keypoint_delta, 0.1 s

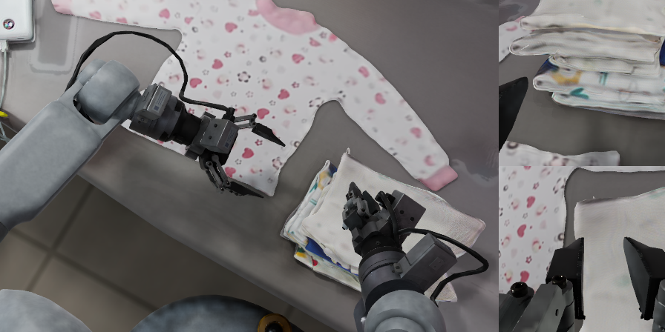R 172 1008 178, -4 71 70, 78 47 -43, 27. L 37 1041 218, 87 33 -36, -39 0 -92, 93. Camera 1149, 0 98 21, 100 0 0

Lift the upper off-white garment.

R482500504500508493493503497 L512507506493496494500496481
